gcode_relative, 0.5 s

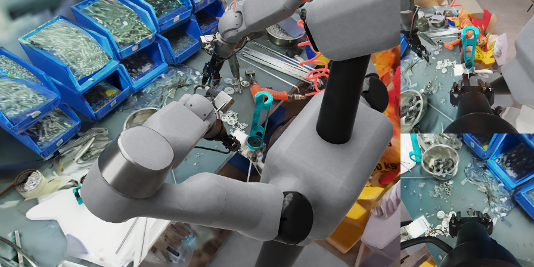R 531 -242 63, 18 25 -95, 81 -59 0, 56. L 258 -29 164, -8 -52 -85, -99 15 0, 54. Camera -71 542 1016, 39 -49 -78, -78 -62 0

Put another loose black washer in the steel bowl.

T1 G91 G1 X2.6 Y-9.9 Z-18.1 A0.0 B0.0 C0.2 S57.0
T2 G91 G1 X0.0 Y0.0 Z0.0 A0.0 B0.0 C0.0 S54.1
